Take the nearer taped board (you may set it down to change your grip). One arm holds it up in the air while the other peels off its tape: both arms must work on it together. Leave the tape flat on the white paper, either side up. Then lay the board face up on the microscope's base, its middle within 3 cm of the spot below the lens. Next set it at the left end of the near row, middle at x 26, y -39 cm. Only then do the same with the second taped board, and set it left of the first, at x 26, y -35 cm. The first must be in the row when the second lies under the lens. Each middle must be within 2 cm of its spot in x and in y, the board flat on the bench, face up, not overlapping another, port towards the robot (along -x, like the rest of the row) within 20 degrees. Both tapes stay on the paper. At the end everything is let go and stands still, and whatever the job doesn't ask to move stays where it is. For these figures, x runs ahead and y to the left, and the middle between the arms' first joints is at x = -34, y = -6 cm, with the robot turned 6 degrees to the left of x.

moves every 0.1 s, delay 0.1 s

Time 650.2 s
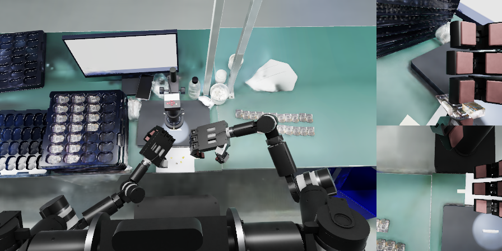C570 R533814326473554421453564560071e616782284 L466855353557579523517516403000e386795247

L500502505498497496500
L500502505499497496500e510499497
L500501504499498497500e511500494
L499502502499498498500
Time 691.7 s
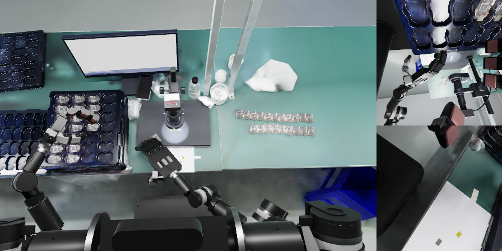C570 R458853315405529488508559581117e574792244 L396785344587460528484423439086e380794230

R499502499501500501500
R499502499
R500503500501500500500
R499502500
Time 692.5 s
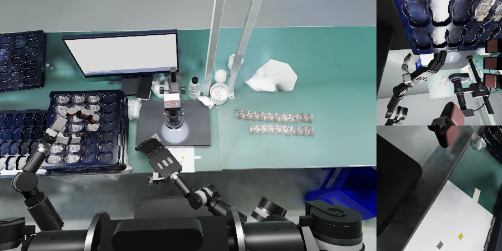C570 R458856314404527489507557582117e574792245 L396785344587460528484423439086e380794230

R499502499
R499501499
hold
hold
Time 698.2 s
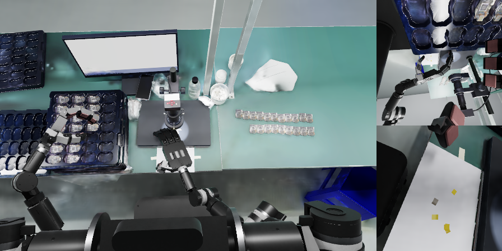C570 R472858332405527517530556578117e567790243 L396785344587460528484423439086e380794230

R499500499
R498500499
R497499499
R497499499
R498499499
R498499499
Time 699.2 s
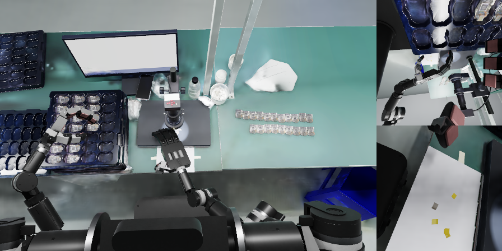C570 R470858331405527517529556577117e566789242 L396785344587460528484423439086e380794230

R498499499
R498499499
hold
hold
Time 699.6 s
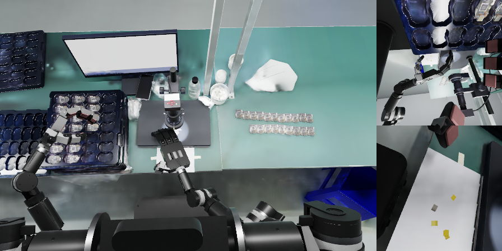C570 R469857331405527517529556578117e565789242 L396785344587460528484423439086e380794230

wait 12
R499502498500503500500
R498504495500506500500
R498503496499505501500
R500502500499504501500
R505501504500504500500
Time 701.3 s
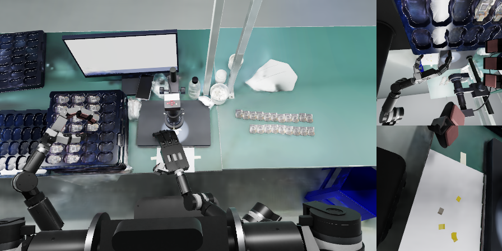C570 R469859330406527523534556575117e562787241 L396785344587460528484423439086e380794230

R509500506500503500500
R511500506500503500500
R512500506500504500500
R507500504
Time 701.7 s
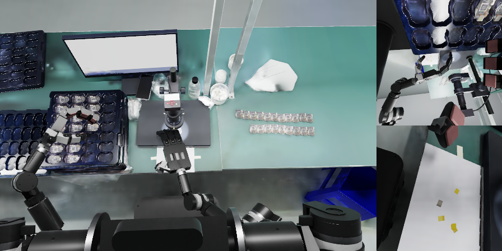C570 R473859332408527528538556573117e561787241 L396785344587460528484423439086e380794230

R508500504500502500500
R512500505500503500500
R513501505500503500500
R511501505500503500500
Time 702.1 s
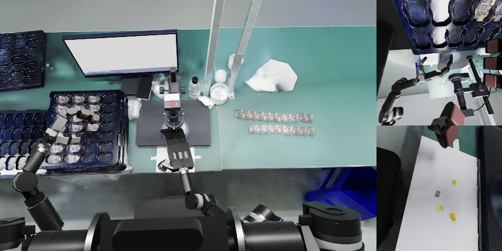C570 R477858334409527532541556572117e562787240 L396785344587460528484423439086e380794230

R507500503
R506500503500502500500
R508500504
R508500503500502500500
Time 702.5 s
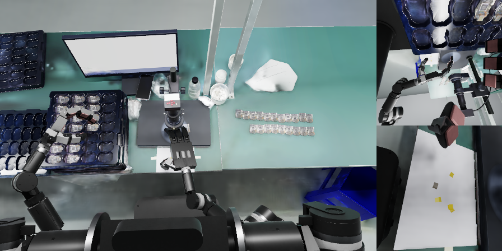C570 R480858336410527535544556570117e563788239 L396785344587460528484423439086e380794230

R508501503500503500500
R507501502
R506500502500502500500
R506500502
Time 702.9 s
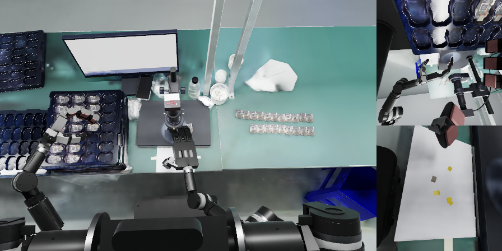C570 R483859337411527538546556569117e564788239 L396785344587460528484423439086e380794230

R503500501
R503500501
R504500501500501500500
R505501501
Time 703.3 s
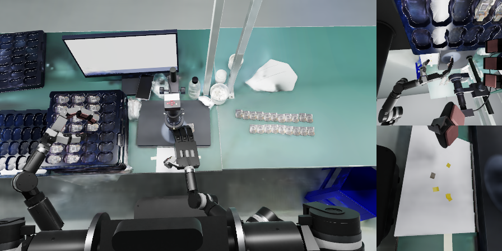C570 R485858338412527539547556568117e564788238 L396785344587460528484423439086e380794230

R504501501
R503500501500501500500
R503500501
R503500501
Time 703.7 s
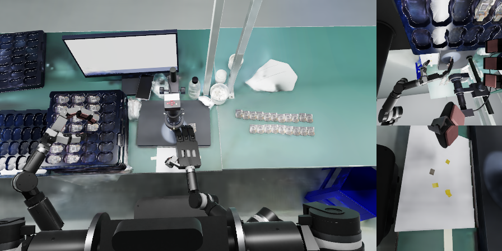C570 R486859338412527540548556568117e565789238 L396785344587460528484423439086e380794230

R503500501
R503500501500501500500
R503500501
hold
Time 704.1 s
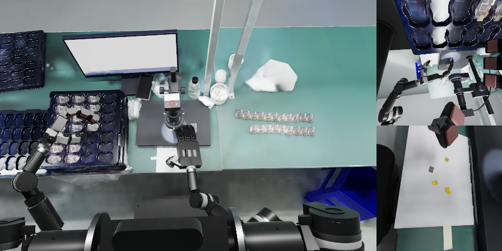C570 R487859339413527541548556567117e565789238 L396785344587460528484423439086e380794230

R502500501
R503500501
R503500501500501500500
R503501500
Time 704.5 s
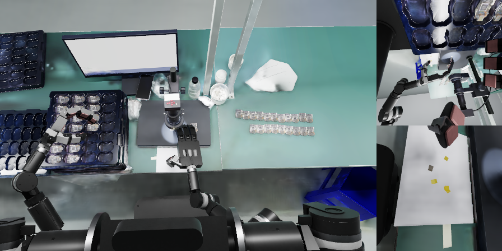C570 R488858339413526541548556567117e566789238 L396785344587460528484423439086e380794230

R502501500e504502503
R502500501e505502504
hold
hold
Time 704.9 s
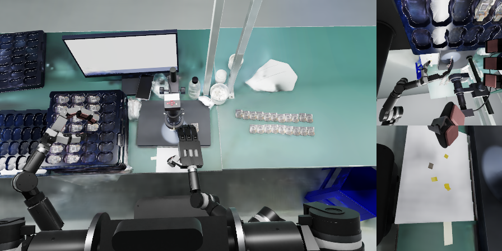C570 R489859339413527541549556567117e567790238 L396785344587460528484423439086e380794230

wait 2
R505500501500501500500
R509500502500502500500
R510500502499502500500
R509500502500502500500
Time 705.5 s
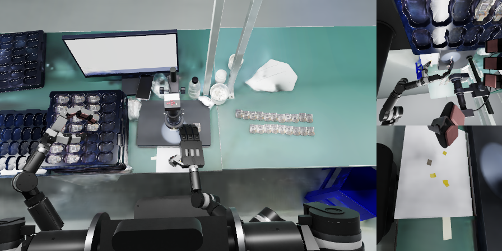C570 R491859340414527543550556566117e568790238 L396785344587460528484423439086e380794230

R508500501
R507500501500501500500
R506500501
R505500500499501500500
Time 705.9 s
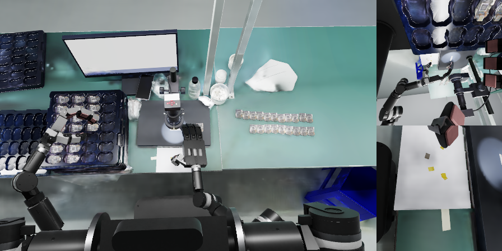C570 R495858341414526545551556565117e569790237 L396785344587460528484423439086e380794230

R506500500
R505500501500501500500
R505501501
R504501500
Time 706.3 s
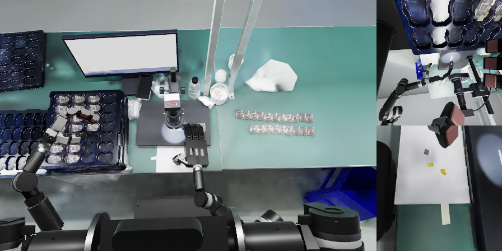C570 R497858341415527546552556564117e570791236 L396785344587460528484423439086e380794230

R504500500500501500500
R504500501
R503500501
R503500500
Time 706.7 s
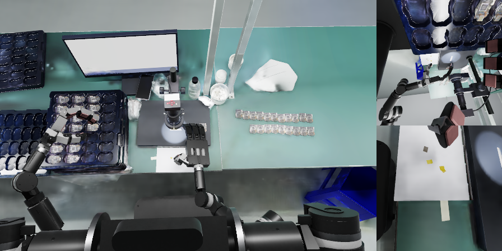C570 R498858342415527546553556564117e571791235 L396785344587460528484423439086e380794230

R503501500500501500500
R502501500
R502500500
R502500501
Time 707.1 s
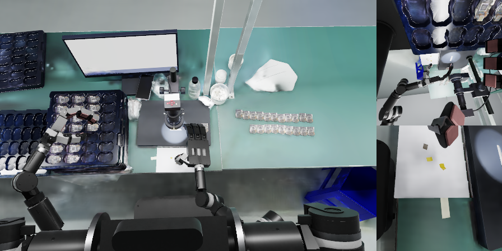C570 R499858342416527547553556563117e571791235 L396785344587460528484423439086e380794230

R502500500
R503500500500501500500
R503500500
R502500500e504502503
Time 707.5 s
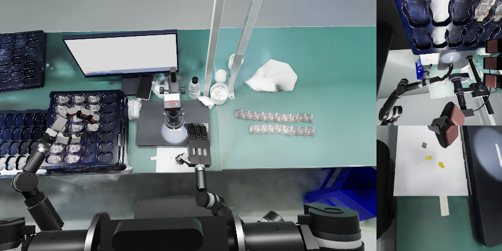C570 R500858342416527548554556563117e572791235 L396785344587460528484423439086e380794230

R502500500e505502503
R502500501
hold
hold
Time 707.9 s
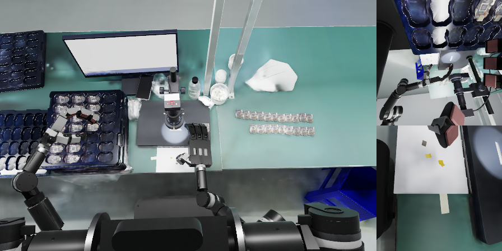C570 R501859342416527548554556563117e573792235 L396785344587460528484423439086e380794230

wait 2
R506500500
R511500499
R510501498
R510501499
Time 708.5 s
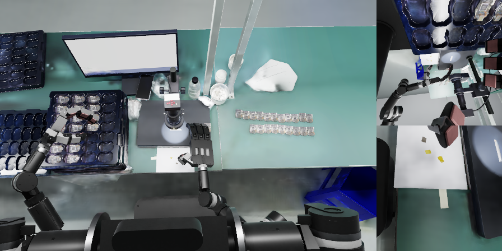C570 R504858342416527548554556563117e575793234 L396785344587460528484423439086e380794230

R511501499
R511501499
R509500499
R505500500
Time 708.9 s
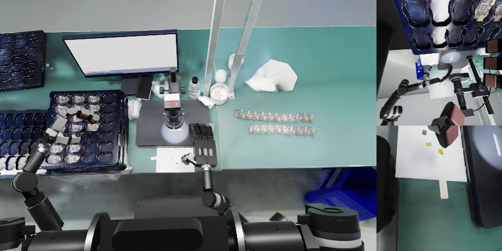C570 R508858342416527548554556563117e578793233 L396785344587460528484423439086e380794230

R505501500
R507501499
R507501499
R506500499
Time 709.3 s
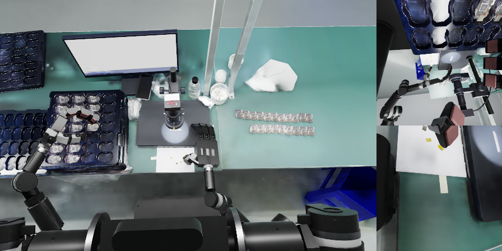C570 R510859342416527548554556563117e580794232 L396785344587460528484423439086e380794230

R506500500
R505501500
R505501499
R503500499
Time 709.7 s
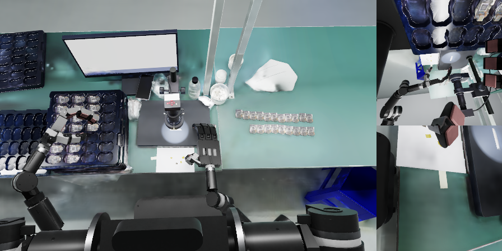C570 R513859342416527548554556563117e582794231 L396785344587460528484423439086e380794230

R503500500
R503499500
R503499500
R503500499
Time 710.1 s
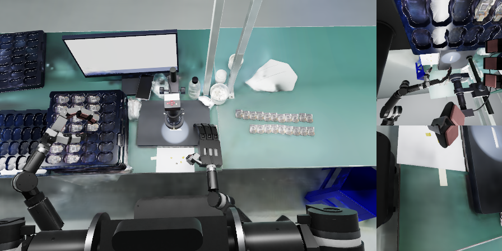C570 R514858342416527548554556563117e583794231 L396785344587460528484423439086e380794230

R503500499
R503499500
hold
R501497500
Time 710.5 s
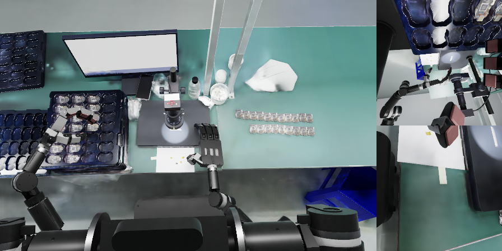C570 R515858342416527548554556563117e584795230 L396785344587460528484423439086e380794230

R500493500
R500495499
hold
hold
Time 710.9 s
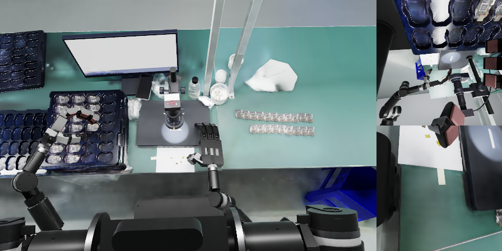C570 R515856342416527548554556563117e584795229 L396785344587460528484423439086e380794230

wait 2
R502496499500501506500
R504491497500502513500
R506491496500501514500
R506492496500500513500
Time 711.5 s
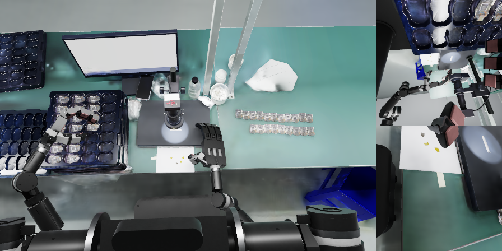C570 R516853341414516549547563562117e588795228 L396785344587460528484423439086e380794230

R506492497501500513500
R506492497501501513500
R507492497501501513500
R508492496501500514500
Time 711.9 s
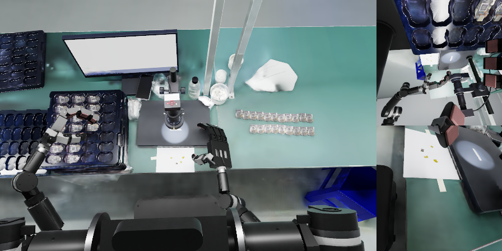C570 R518849340413497550533572561117e597796227 L396785344587460528484423439086e380794230

R508493496501500513500
R509493497501500513500
R509493497501500514500
R509494497501500513500
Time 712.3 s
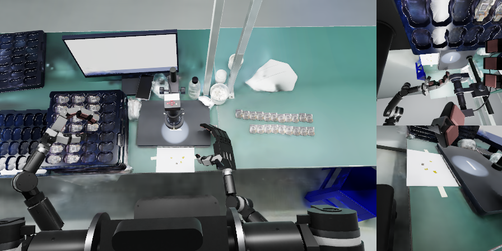C570 R521845338417477550516577562117e605796228 L396785344587460528484423439086e380794230

R510495496500500513500
R510495496500500513500
R506497498501500507500
hold
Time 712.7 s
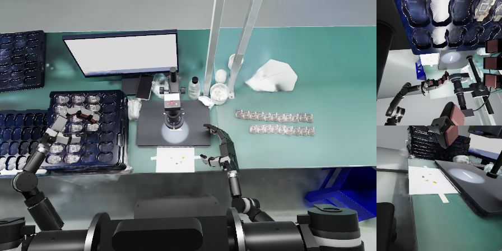C570 R525843337423461551500579561117e611796230 L396785344587460528484423439086e380794230

hold
hold
R499503500
R499506500
R499506500
